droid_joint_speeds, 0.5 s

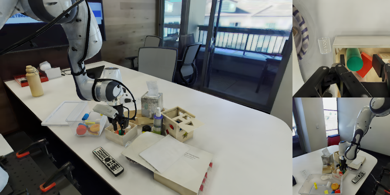R joints -8 47 8 -117 -28 162 18, 559 26 71, 0 -4 -100, -9 100 -4, 50. Camera 41 -599 649, 69 58 -43, 64 -77 -1

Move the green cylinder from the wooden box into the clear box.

[0.01, 0.00, -0.01, 0.00, 0.02, 0.01, -0.01, 0.43]
